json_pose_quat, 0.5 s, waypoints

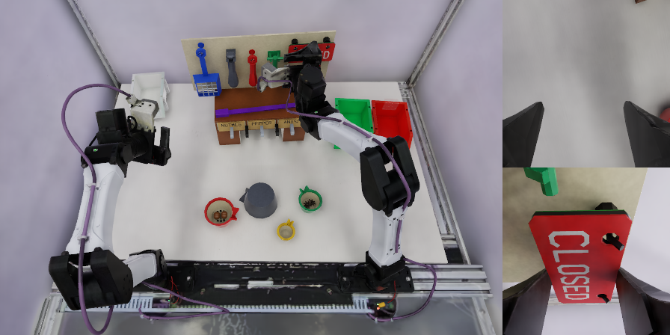R 574 -134 300, 100 5 1, -1 0 100, 64. L 313 309 202, 68 -18 -71, -25 -97 1, 79. Camera -166 14 957, 49 3 -87, 1 -100 -3
{"right": {"position": [0.574, -0.134, 0.300], "rotation": [0.489, 0.485, 0.511, 0.514], "gripper": 0.064}, "left": {"position": [0.313, 0.309, 0.202], "rotation": [0.052, 0.917, -0.117, 0.378], "gripper": 0.079}}

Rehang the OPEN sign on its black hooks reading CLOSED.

{"right": {"position": [0.581, -0.134, 0.299], "rotation": [0.487, 0.485, 0.513, 0.514], "gripper": 0.049}}
